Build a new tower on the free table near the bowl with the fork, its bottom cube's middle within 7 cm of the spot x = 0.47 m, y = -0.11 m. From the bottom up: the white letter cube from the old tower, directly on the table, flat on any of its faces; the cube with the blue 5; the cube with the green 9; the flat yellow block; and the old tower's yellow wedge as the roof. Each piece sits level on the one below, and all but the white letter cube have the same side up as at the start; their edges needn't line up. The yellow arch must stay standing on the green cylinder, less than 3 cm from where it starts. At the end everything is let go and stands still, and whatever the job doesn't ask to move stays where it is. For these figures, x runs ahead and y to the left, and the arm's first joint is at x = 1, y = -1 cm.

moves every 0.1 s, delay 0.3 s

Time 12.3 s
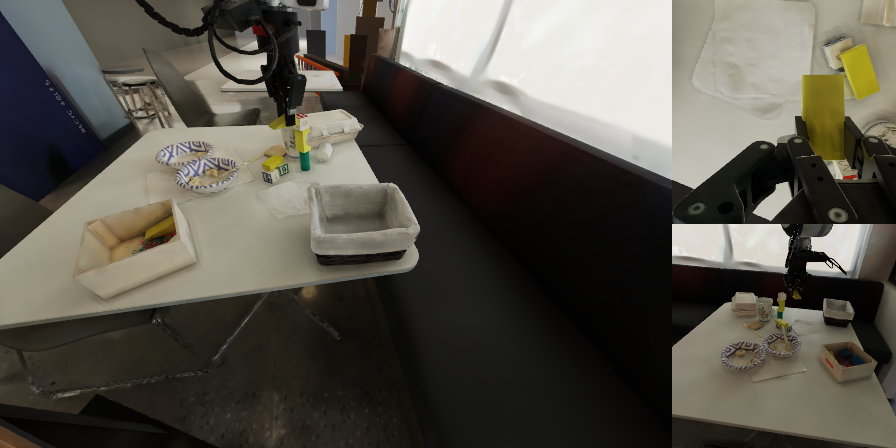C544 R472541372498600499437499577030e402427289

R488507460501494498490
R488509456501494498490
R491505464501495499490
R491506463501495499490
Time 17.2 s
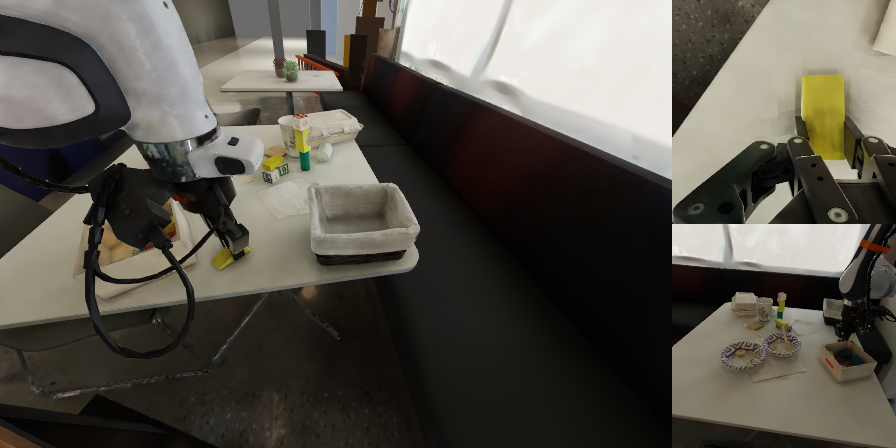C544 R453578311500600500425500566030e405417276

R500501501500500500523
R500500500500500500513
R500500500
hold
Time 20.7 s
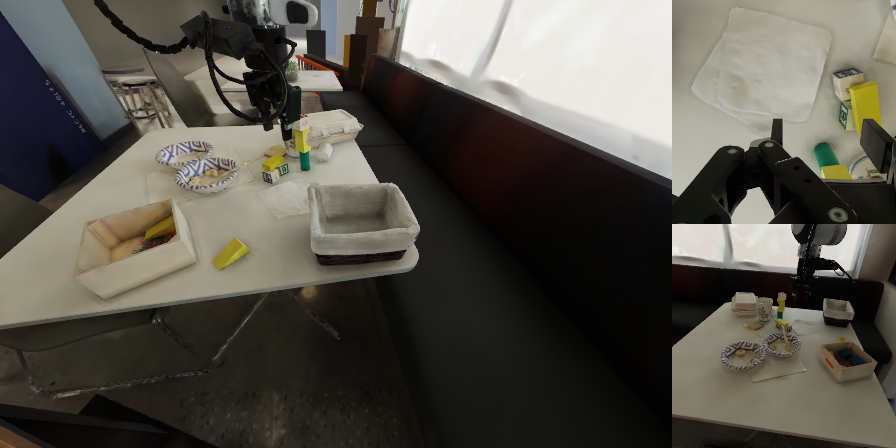C544 R469544367498600505425495566061e401422284

R515490528494502498500
R515490528494502498500
R513491525494502498500
R511493521494502497500
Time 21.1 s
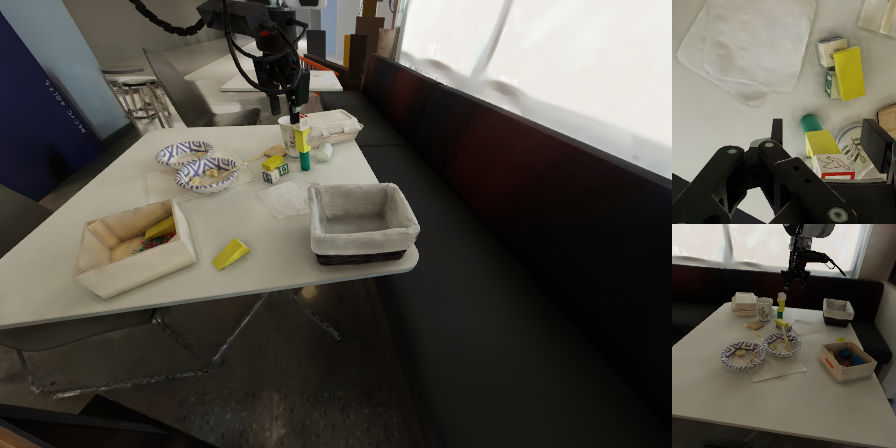C544 R472539377498600505424495565061e403427289

R509496514494502497500
R507500510494502497500
R506503507494502497500
R506504506494503498500
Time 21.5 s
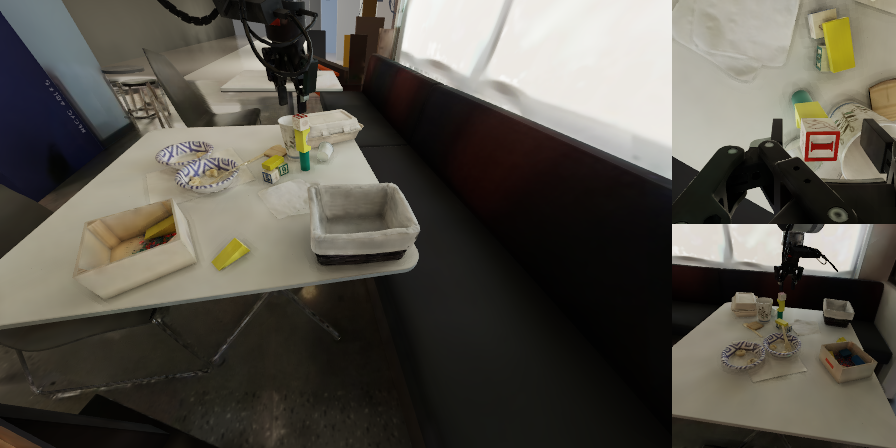C544 R475537385497600505424495565061e405433293

R505504505495503498500
R505503505495503498500
R505503504495502498500
R504502504495502498500
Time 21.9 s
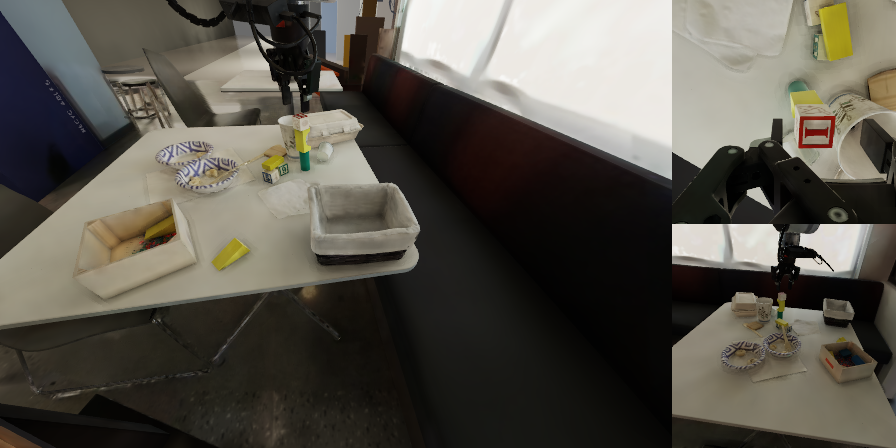C544 R476538388497600504424495565061e406437295

R504501501495502498500
R503500499495503498500
R502499497495503498500
R502498495495503498500
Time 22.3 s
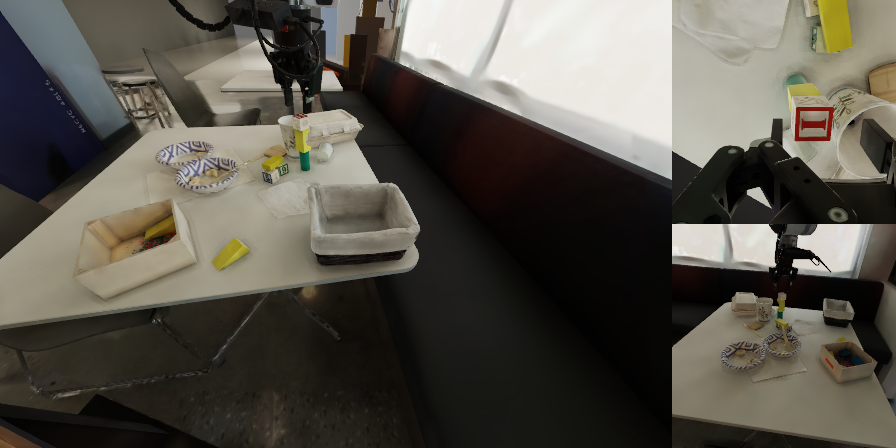C544 R477539391498600504424496565061e407440296

R502497495495502498500
R501497494495502498500
R501498495496502498500
R501499497497501498500
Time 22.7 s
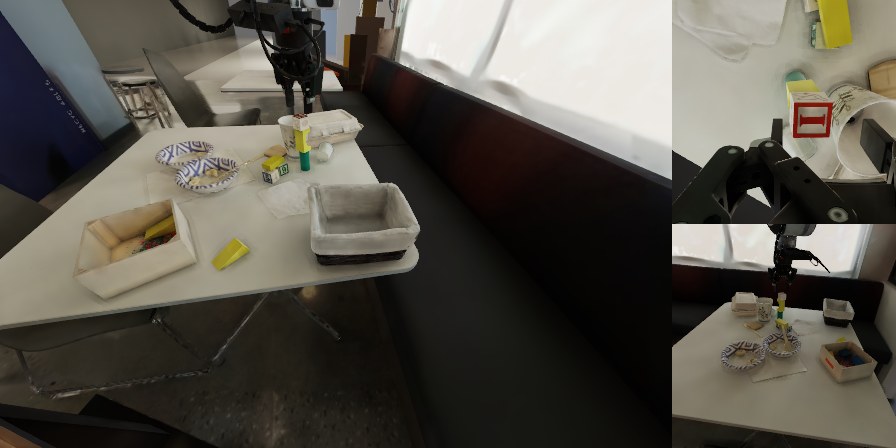C544 R477540392498600504424496565061e407442297

hold
hold
hold
hold
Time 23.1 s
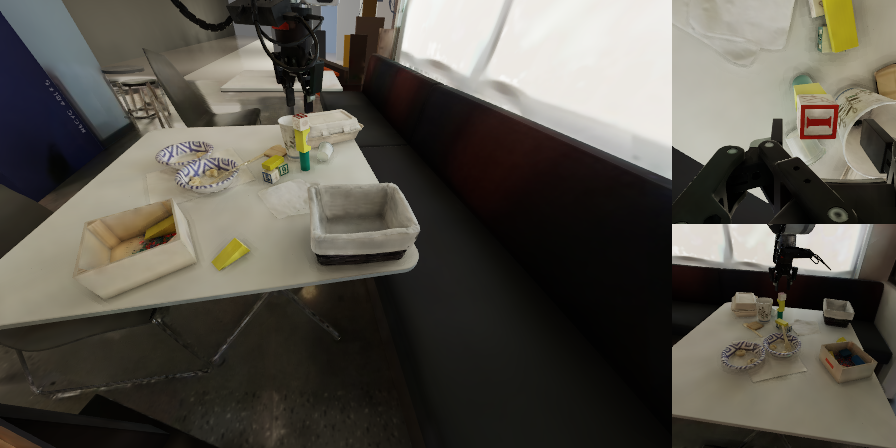C544 R478539390499600500426499567061e407442297

hold
hold
hold
R501507500
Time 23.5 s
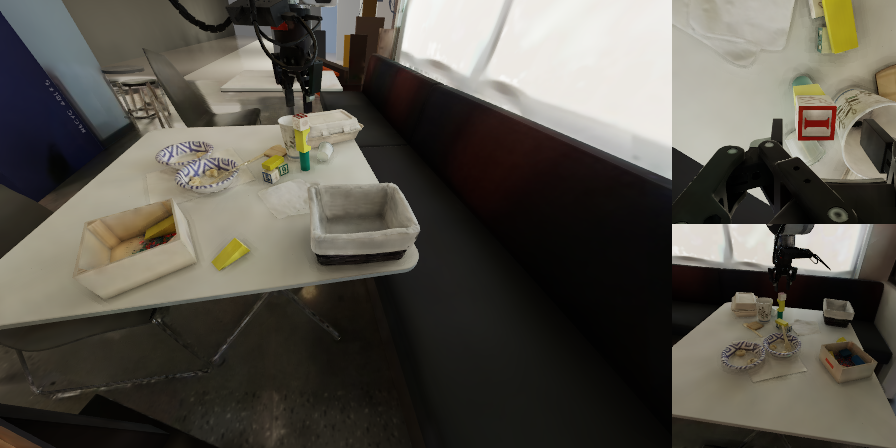C544 R477539390500600500426500567061e407442298

R500514500
R500519501
R500522501
R501519503
R502516504
R502510505
R502505505
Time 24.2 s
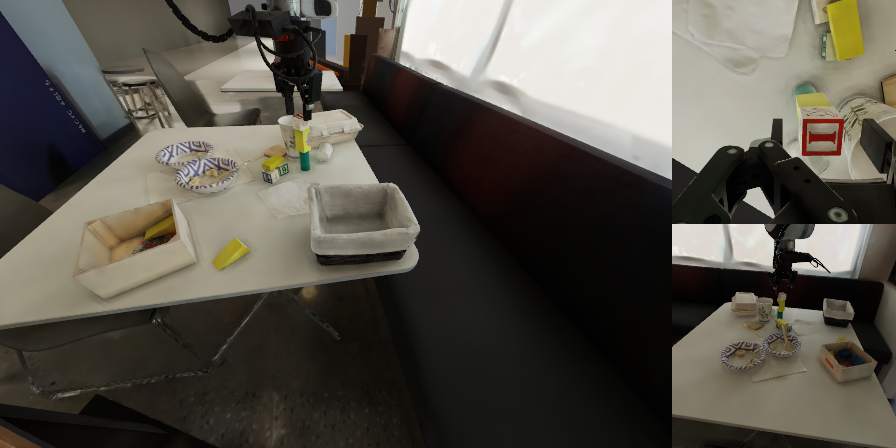C544 R477544389499600498425501567061e407444298

R502502505
R502500505
R502500505
R502500505
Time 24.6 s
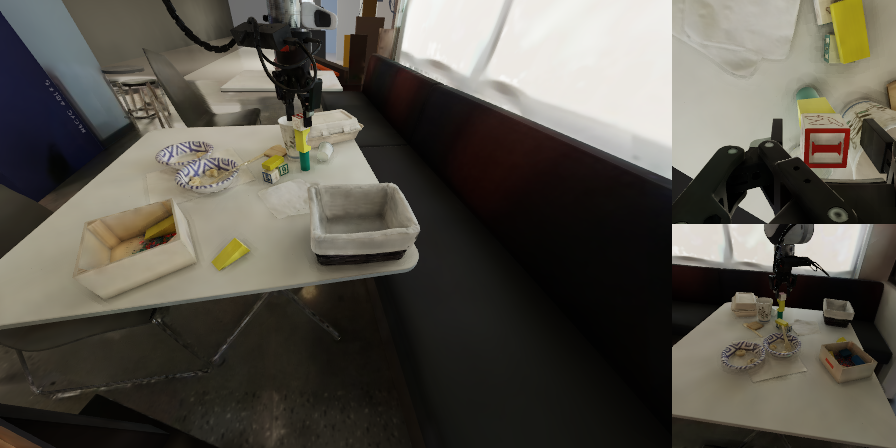C544 R477547389499600497425501567061e408446299

R501501503502499500460
R500502502501499500460
R500502501501499501460
R499501500501499501460
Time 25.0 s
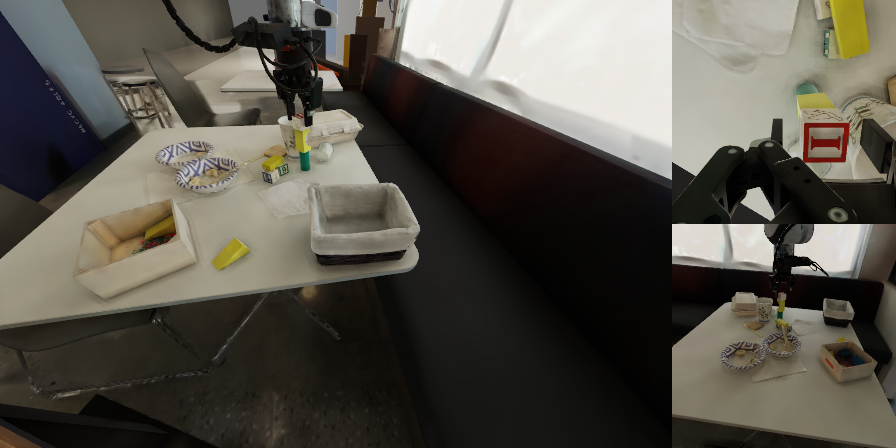C544 R477547390500600498425501567061e408446299

R499501500501499501463
R499500500501499501470
R499500499501499501470
R498500499501499501470
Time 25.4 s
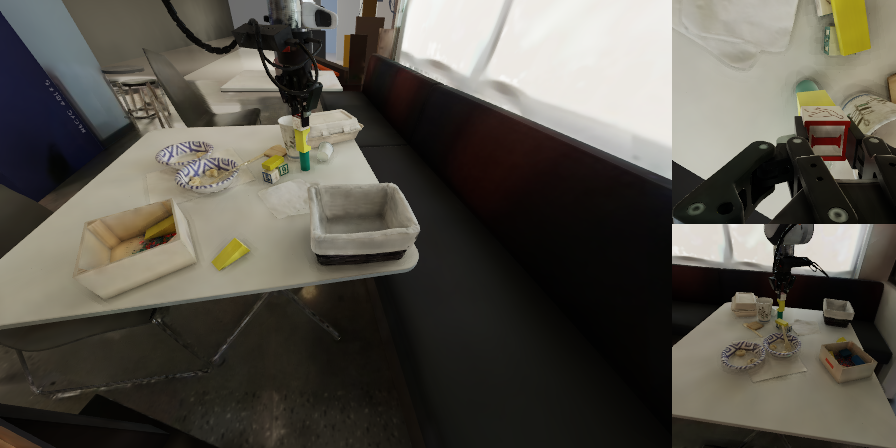C544 R478547390501600499425501567030e408446299

R498500499
R498500499
R498500498
R498500498
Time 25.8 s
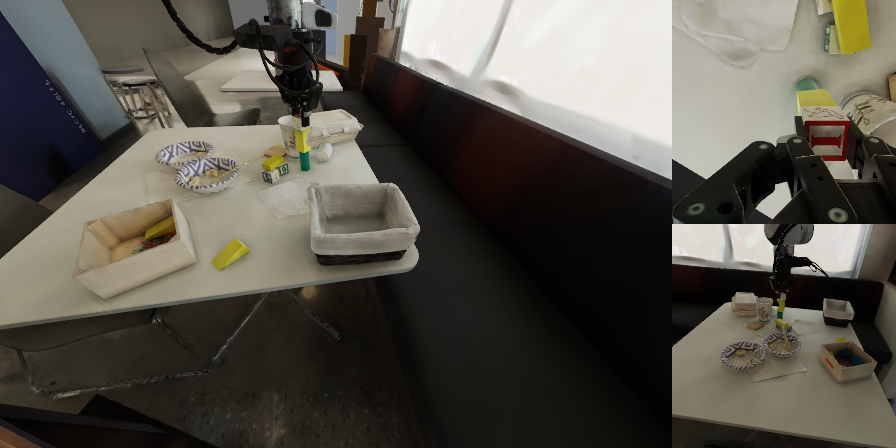C544 R478547391501600499425501566030e408446299

R496490496
R494479494
R486483484
R477490474
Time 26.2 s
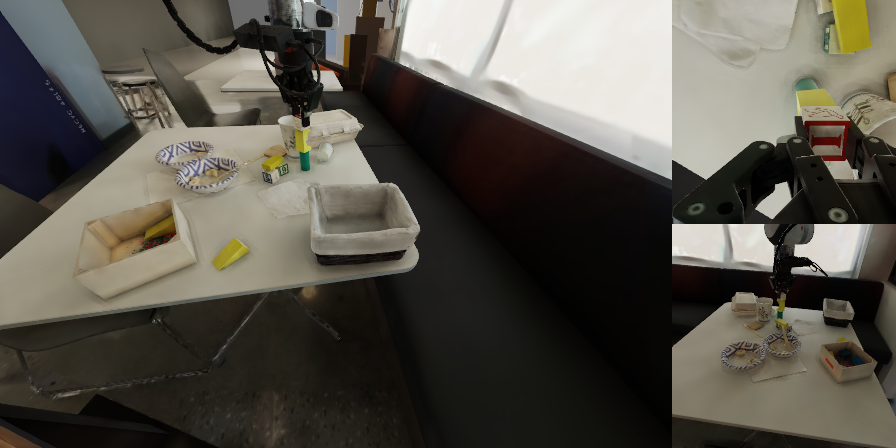C544 R478547391500600500425500566030e408445299

R469498465
R472500470
R471503467
R471505466
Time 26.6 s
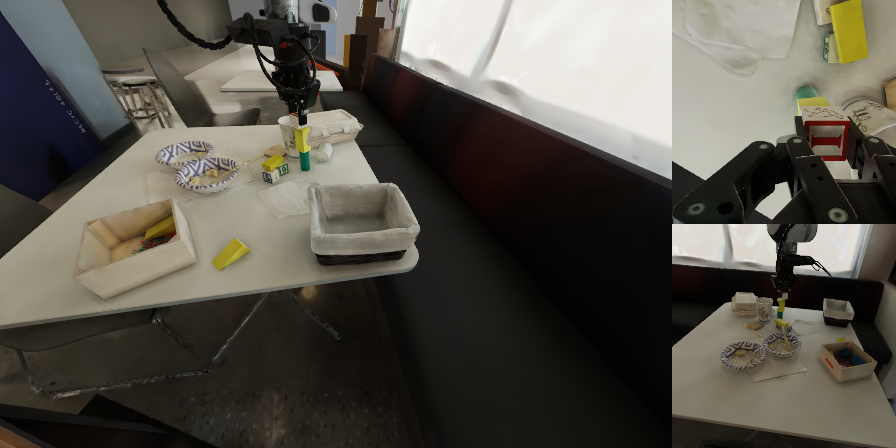C544 R476545387500600501425500566030e406440297

R469508462
R475504470
R474504469
R474504469
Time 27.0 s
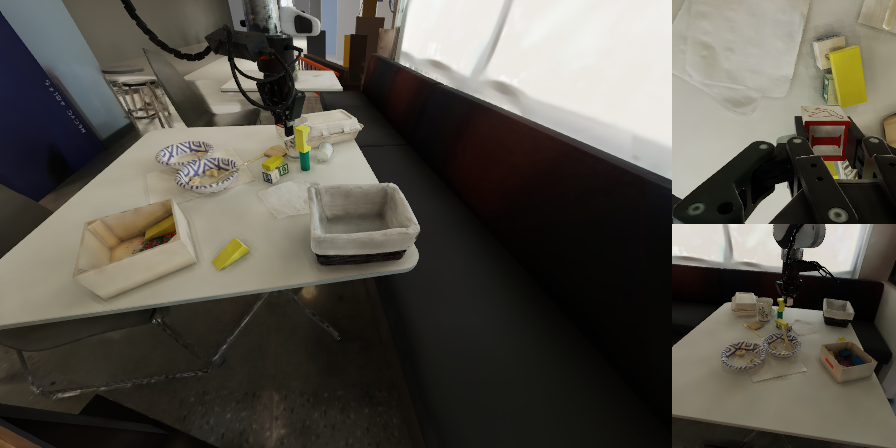C544 R468549378499600500425499566030e402432293

R471506466
R477503473
R476503473
R476503472
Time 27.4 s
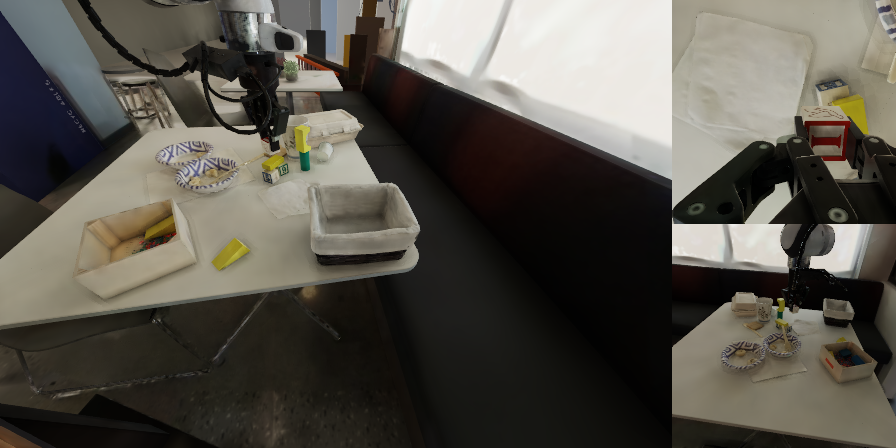C544 R461554369499600500425499566030e399426290

R473506469
R478503476
R477503475
R477504475
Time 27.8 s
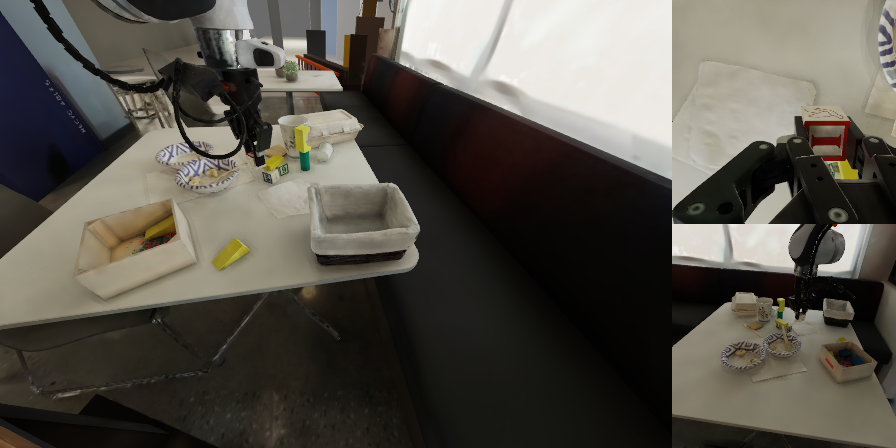C544 R454559360499600499425500566030e397421287

R474506472
R479503479
R479505480
R480506482
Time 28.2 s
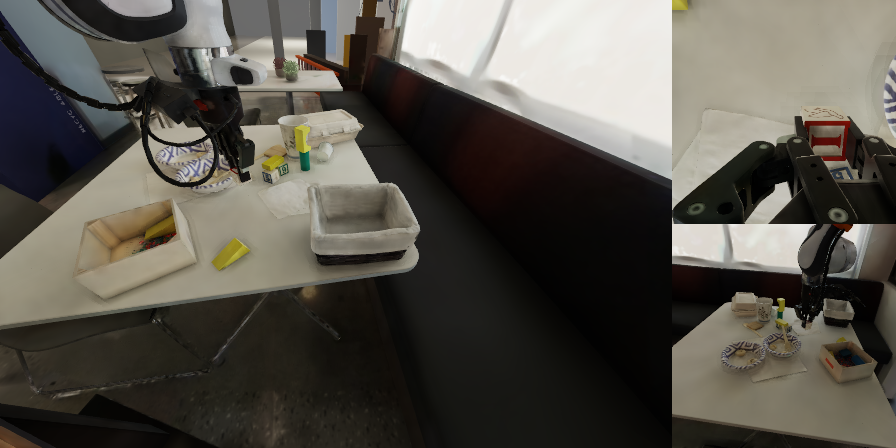C544 R447564351499600499425500566030e395418284

R481508483
R483507485
R487503491
R491502497
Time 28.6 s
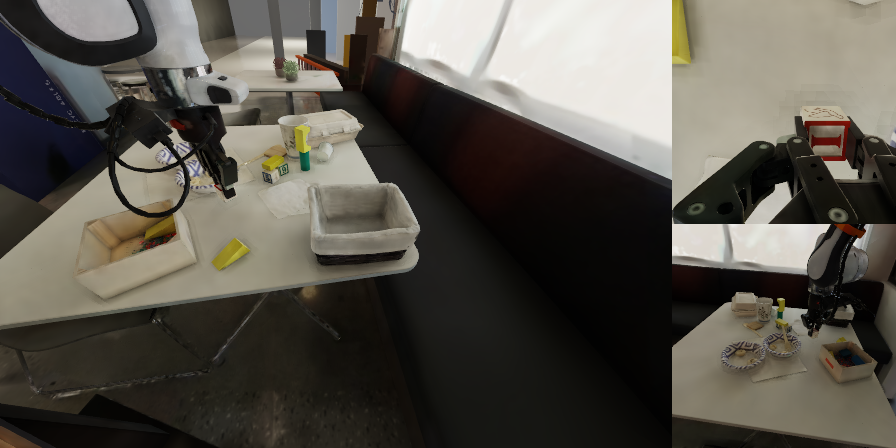C544 R440569342500600499425500566030e394417283

R495502502
R497502505
R499503506
R500504507
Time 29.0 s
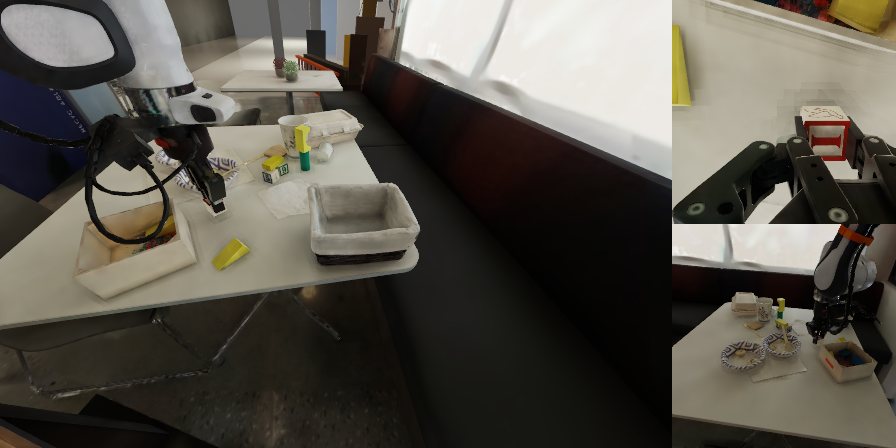C544 R436573337500600499425501566030e393416283

R502506508
R503508509
R504509510
R504507510
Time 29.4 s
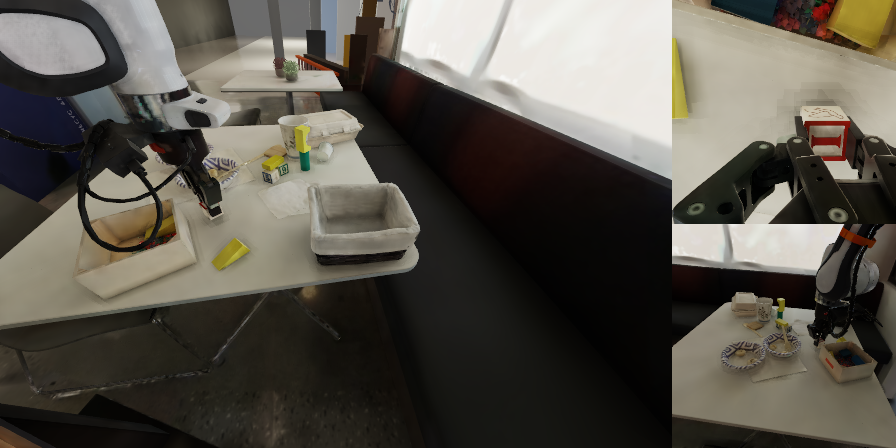C544 R434574335500600499425500566030e393416283

R505505511
R505502511
R506501512
R506500512
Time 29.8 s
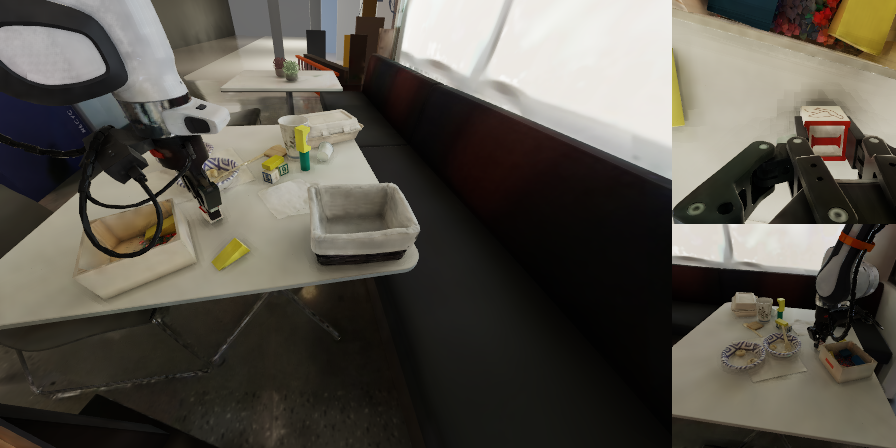C544 R434576335500600499425500566030e393417284

R506500512
R505501511
R504502508
R502502504
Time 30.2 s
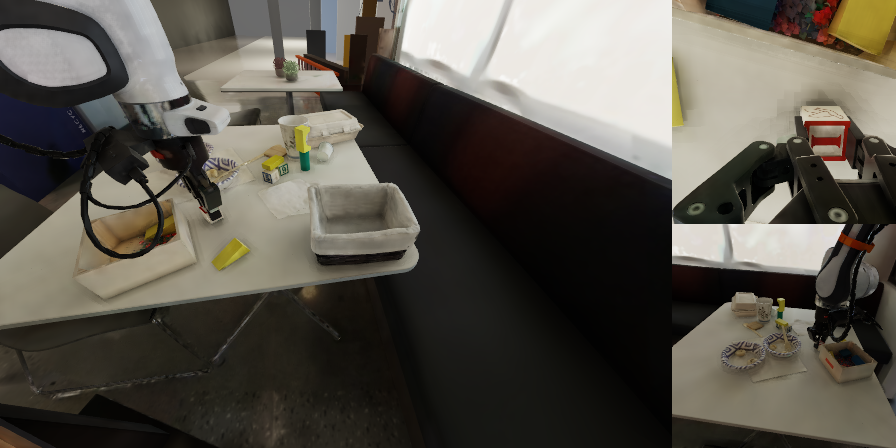C544 R434576335500600499425500566030e394418284

R501502502
hold
hold
R499499499
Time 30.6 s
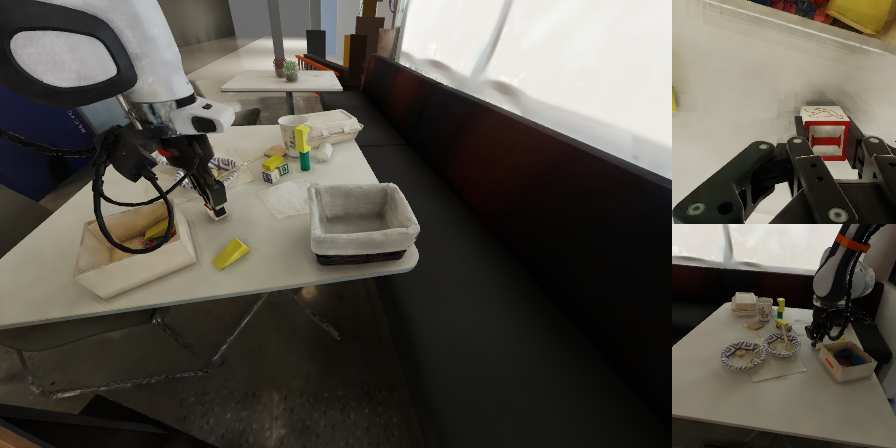C544 R435576338500600501425500566030e394419285

R498498498
R498498498
R498498498
R499498498
R499498499
R499498499
R499498499
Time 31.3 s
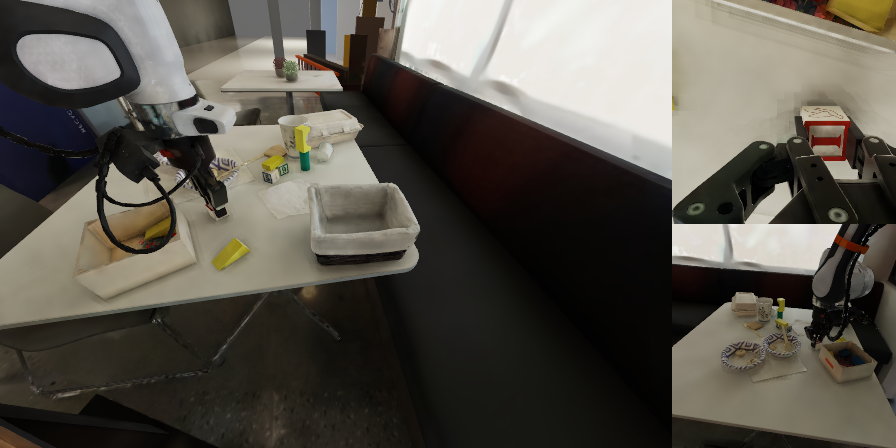C544 R436577338500600500425500566030e395419285

R500498500
R500498500
R500498500
R500498500
R500498500
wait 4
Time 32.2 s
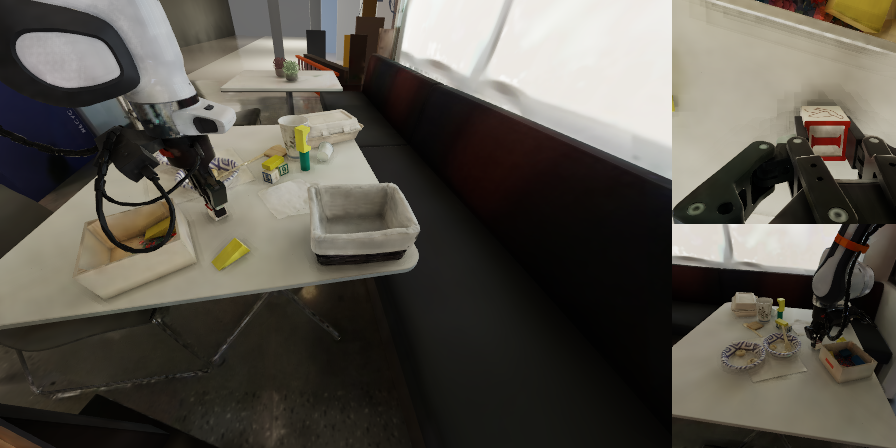C544 R435576338500600500425500566030e395419285

hold
R500502499
R500503499
R500503499
R500503499
R500503499499500500530
R500503499499500500530
R500503499500500500530
R500503500500500500522
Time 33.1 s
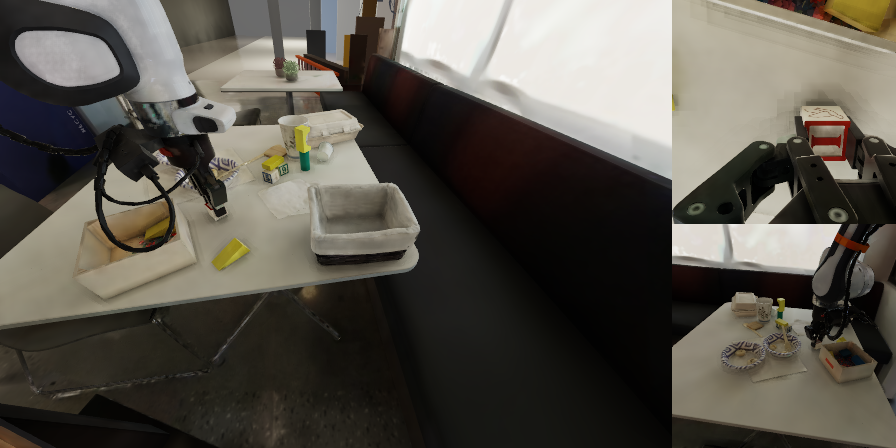C544 R435576338500600500425500566030e394419285

R500502500500500500512
R501502500
R501502500
R501502500
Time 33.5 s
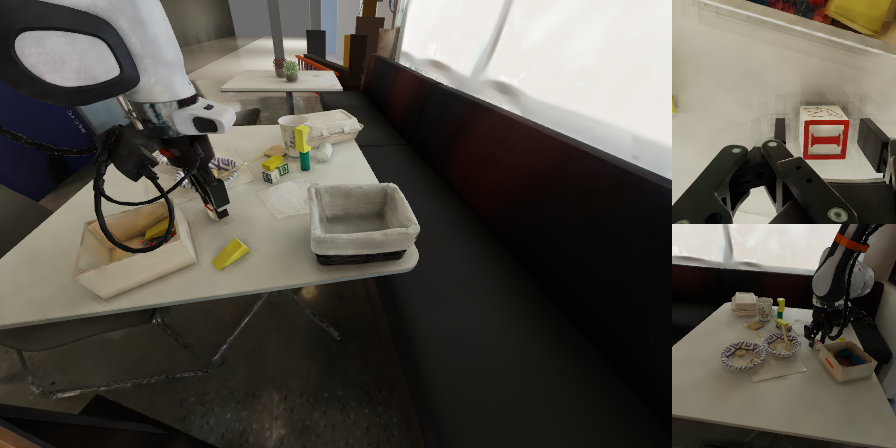C544 R435576338499600500425500566059e394419285

R501502500
hold
hold
hold
R500500502
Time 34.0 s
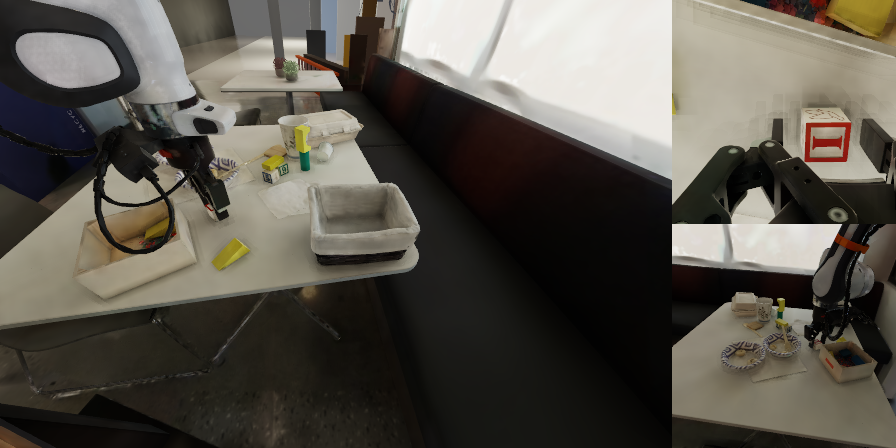C544 R435577338499600500425500566060e395419285

R501487503
R501473503
R507466515500498499500
R511463524500496500500
R515463532499494500500
R519472536498493499500
R522480537497492499500
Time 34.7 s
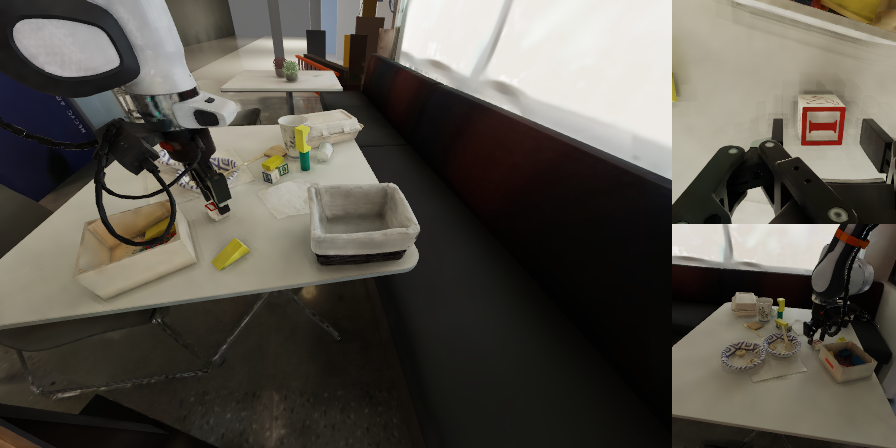C544 R436574339499600501425499566060e394418284

R523487539497492498500
R519495528497493498500
R520500529496493498500
R522502532496493498500
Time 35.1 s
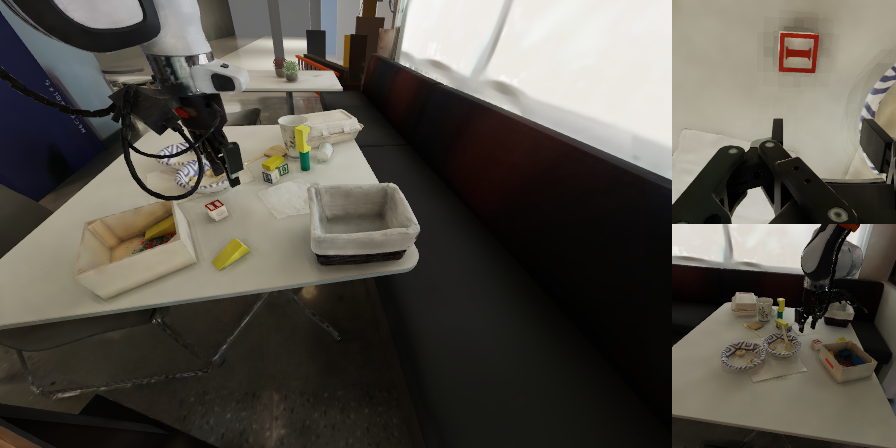C544 R441564352498600503421497561060e394417283

R525500538496493498500
R521500531497494498500
R522501531497494498500
R521502530497494498500
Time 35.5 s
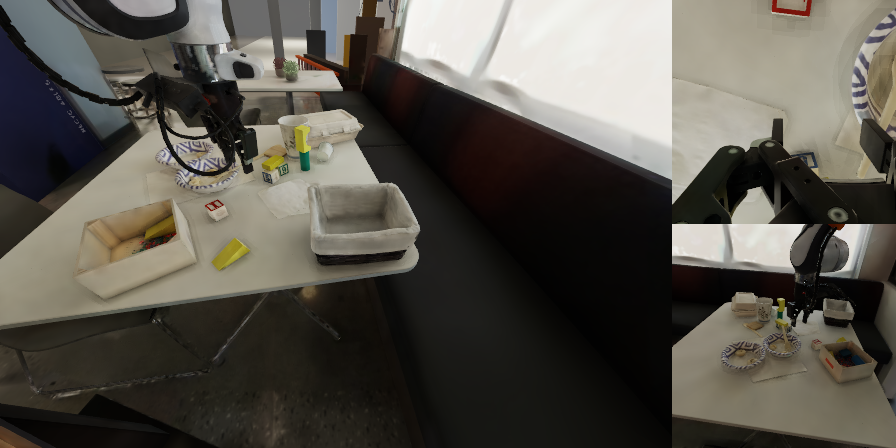C544 R445562362498600503418497557060e395421287

R521501529497494498500
R520501527497494498500
R518502523496495499500
R515504518496495499500
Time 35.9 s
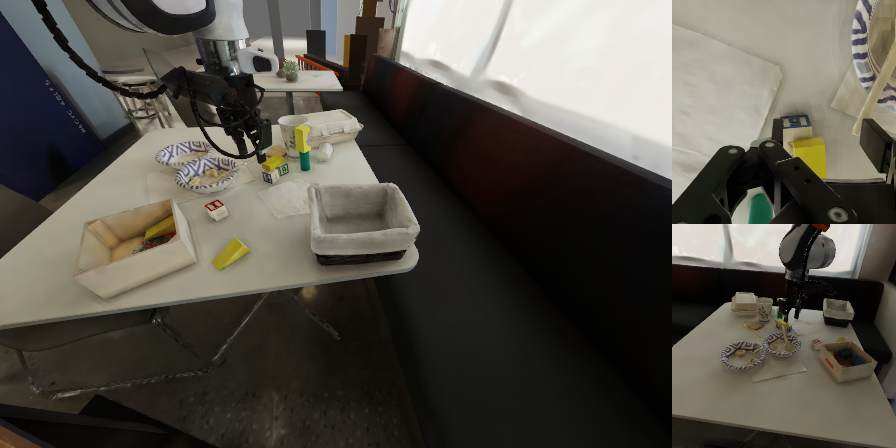C544 R450561371498600503415497553060e397426291

R513505515497495498500
R511506512497496498500
R509506510497496498500
R509505508497496498500
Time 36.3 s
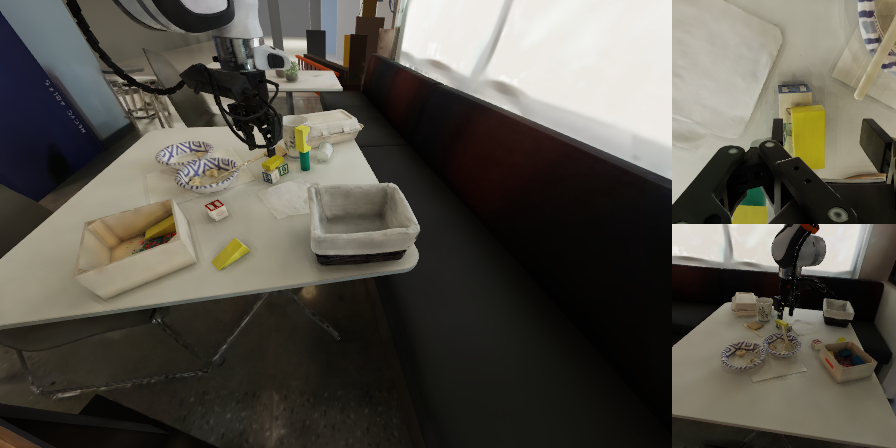C544 R454561378498600502413497549060e399431294

R509504508497496498500
R509503507497496498500
R507502505497497498500
R506502502497498498500
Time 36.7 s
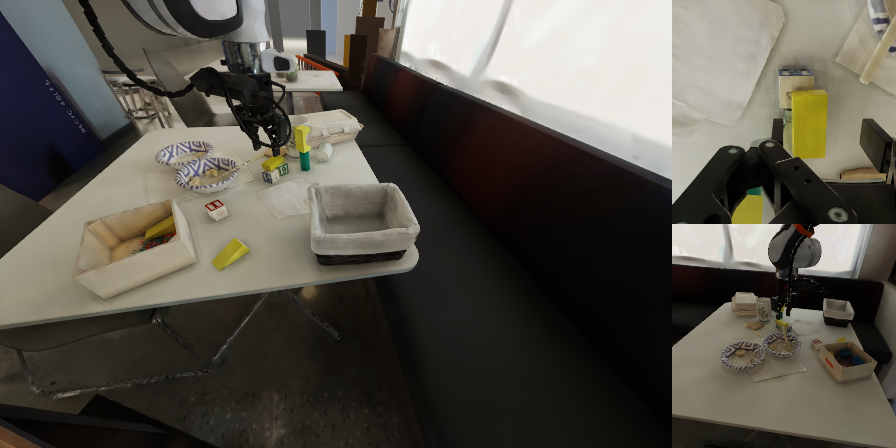C544 R455563382498600502411498546060e400434296

R505501500497498499500
R504501499497498499500
R504500499497498498500
R503500499497499498500
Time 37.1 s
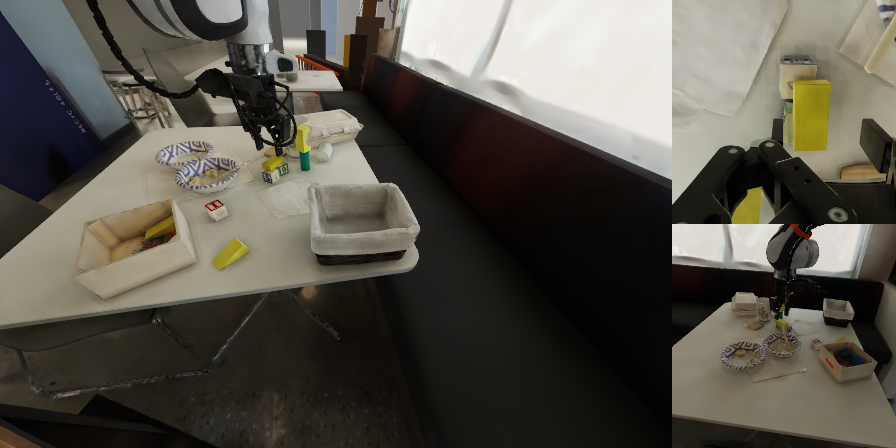C544 R456564383498600502411498545060e401436297

R502500499
hold
hold
hold
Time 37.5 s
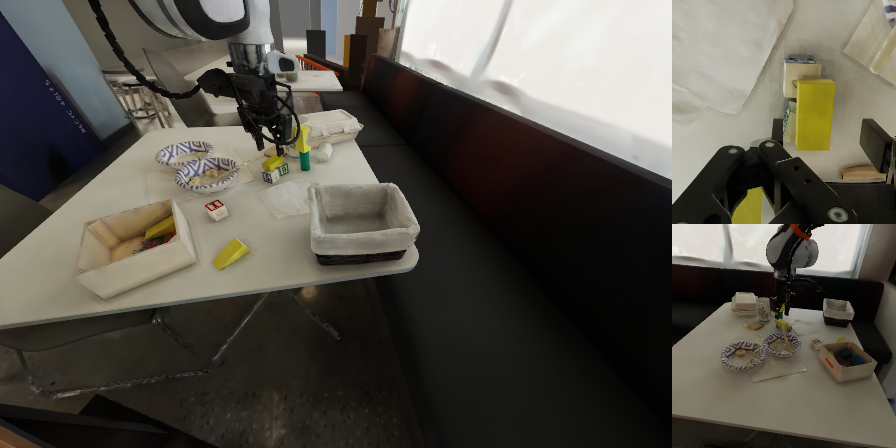C544 R457564383499600501410499543060e401437297

hold
hold
hold
hold
